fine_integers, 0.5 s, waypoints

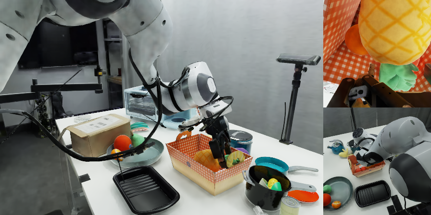R 677 7 79, 14 -32 -94, 91 42 0, 77. Camera 104 -407 457, 57 78 -26, 80 -60 -3
67658,673,7902,15230,23837,-2789,7708

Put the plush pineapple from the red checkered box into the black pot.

67375,796,7735,15405,23798,-2697,7763
